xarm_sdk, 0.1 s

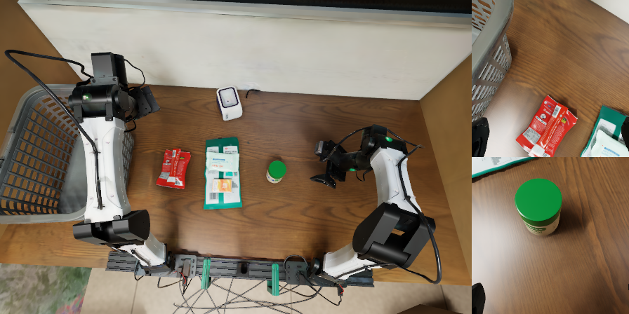R 335 -235 165, 16 62 -76, 97 -24 0, 97. L 402 332 337, 49 19 -85, 50 -86 10, 90. Camera 26 36 908, 40 0 -92, 6 -100 2
right.set_servo_cartesian([335.3, -234.8, 164.5, 179.9, -40.1, 76.0])
right.set_gripper_position(850)
left.set_servo_cartesian([402.4, 331.6, 337.4, 173.0, -31.1, 33.9])
left.set_gripper_position(789)

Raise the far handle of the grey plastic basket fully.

right.set_servo_cartesian([335.3, -234.6, 164.5, 180.0, -40.1, 75.9])
right.set_gripper_position(845)
left.set_servo_cartesian([403.7, 366.0, 331.1, 176.8, -34.4, 18.6])
